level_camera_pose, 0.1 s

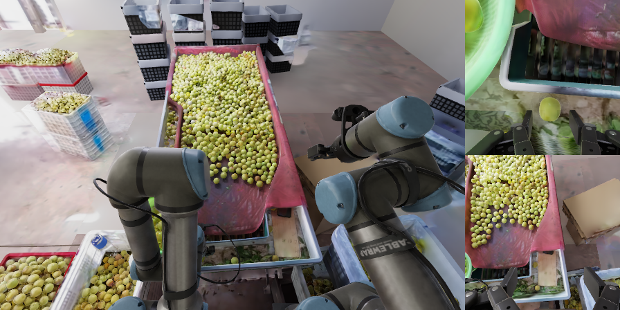R 295 500 459, -2 87 49, 100 3 0, 88. L -120 1051 363, 0 99 14, 99 -2 16, 53. Camera 1083, 2 73 68, 100 -2 0
R574625365498587549600503500088 L470763341500599514599498516053

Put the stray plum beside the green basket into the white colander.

L470766341500599514599498516053
